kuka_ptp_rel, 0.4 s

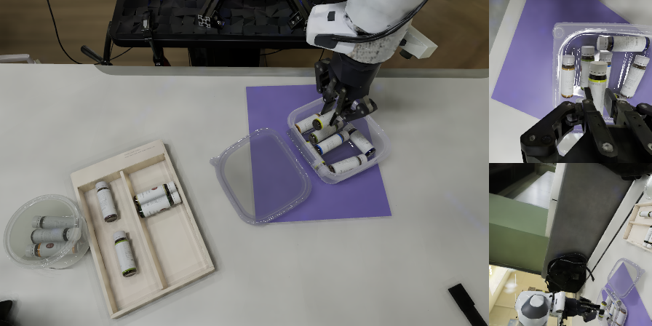R joints -5 14 20 -146 -22 159 93, 435 128 92, 3 -5 -100, 85 53 0, 22. Camera 812 -48 617, -46 1 -89, 1 100 1

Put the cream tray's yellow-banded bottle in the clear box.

PTP_REL {A1 5.26, A2 3.41, A3 -5.48, A4 1.28, A5 -5.23, A6 2.36, A7 5.08}
GRIP(0.1)
